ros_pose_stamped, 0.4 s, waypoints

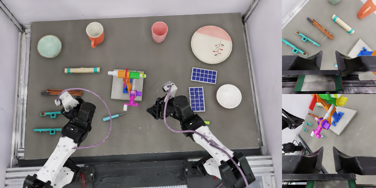R 271 -70 131, 51 71 -47, 47 -70 -54, 34. L 292 257 122, 71 36 -61, 55 -82 17, 48. Camera -14 -11 1441, 26 -1 -97, -5 -100 0
right_pose: {position: {x: 0.2712, y: -0.0699, z: 0.1313}, orientation: {x: -0.850, y: -0.120, z: -0.355, w: 0.370}}
right_gripper: {position: 0.0339}
left_pose: {position: {x: 0.2918, y: 0.2575, z: 0.1217}, orientation: {x: -0.846, y: -0.297, z: -0.439, w: 0.056}}
left_gripper: {position: 0.0484}

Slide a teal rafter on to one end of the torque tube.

right_pose: {position: {x: 0.2714, y: -0.0698, z: 0.1316}, orientation: {x: -0.850, y: -0.120, z: -0.355, w: 0.370}}
right_gripper: {position: 0.0345}
left_pose: {position: {x: 0.2356, y: 0.3381, z: 0.1081}, orientation: {x: -0.800, y: -0.505, z: -0.298, w: 0.125}}
left_gripper: {position: 0.0492}
